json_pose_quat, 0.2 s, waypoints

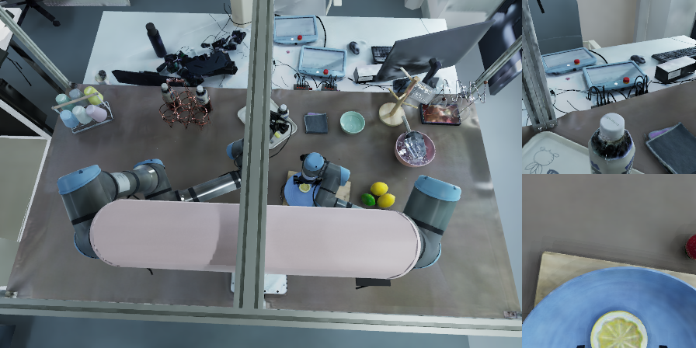R 386 -222 63, 0 0 -100, -1 -100 0, 67. L 677 -70 214, 75 -32 -57, -39 -92 0, 87. Camera -142 -28 1608, 35 2 -94, 3 -100 -1
{"right": {"position": [0.386, -0.222, 0.063], "rotation": [0.000, 1.000, -0.004, -0.001], "gripper": 0.067}, "left": {"position": [0.677, -0.070, 0.214], "rotation": [0.093, 0.870, -0.175, 0.452], "gripper": 0.087}}

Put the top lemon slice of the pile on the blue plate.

{"right": {"position": [0.387, -0.222, 0.075], "rotation": [-0.002, 1.000, -0.006, -0.001], "gripper": 0.068}, "left": {"rotation": [0.089, 0.869, -0.175, 0.454], "gripper": 0.088}}
